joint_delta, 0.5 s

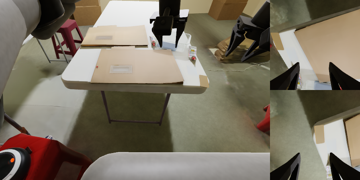R joints -50 87 -25 -117 12 -52 -91, 414 -250 148, 6 14 -99, 33 93 15, 45. L joints -86 15 -58 -65 5 -69 -92, 480 -58 149, -3 -16 -99, 33 93 -17, 46. Torso joints 400. Base. Camera 63 56 365, 69 -1 -73, 0 -100 1

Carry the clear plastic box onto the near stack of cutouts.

R500500500500500500500499 L500500500500500500500499 B525501500
